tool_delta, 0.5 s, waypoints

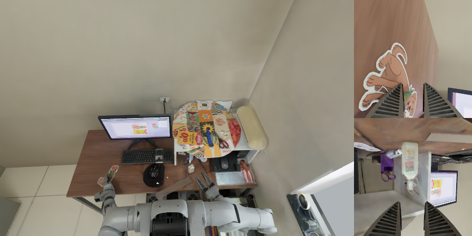R 162 1246 464, -54 2 84, -84 0 -54, 46. L -574 1368 504, -40 41 82, -17 -91 37, 37. Camera 1398, 0 77 63, 100 1 0

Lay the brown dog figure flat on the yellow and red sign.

R500500500500500500502 L525466439502499500501
